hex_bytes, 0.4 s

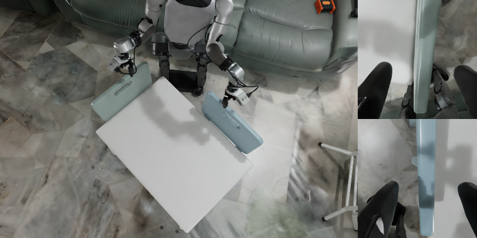R 293 1418 579, 1 96 -28, -74 -18 -64, 62. L -216 1406 737, 4 98 -22, -70 18 69, 62. Camera 2115, 3 94 33, 100 -3 0

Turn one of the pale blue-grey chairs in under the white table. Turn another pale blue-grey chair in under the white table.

8058067FC80080080033380080080080080080035B
